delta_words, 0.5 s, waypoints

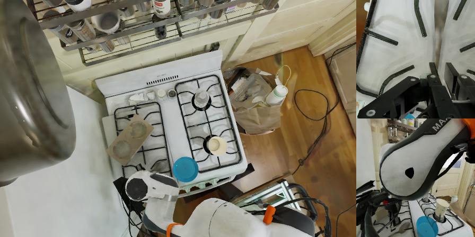R -138 1123 -137, -4 100 -1, -51 -1 86, 15. Camera 1232, 0 99 11, 100 0 0

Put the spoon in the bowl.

R right 1 down 59 away 8 tipaway 1 cw 1 tipright 2 close 1
